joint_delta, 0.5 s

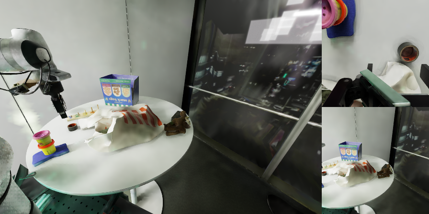R joints 10 -11 37 -147 5 139 70, 310 -312 127, -1 -5 -100, 89 -46 1, 73. Camera -321 -34 426, 34 -83 -43, -92 -39 4

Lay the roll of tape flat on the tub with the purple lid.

R485700493593351547604499
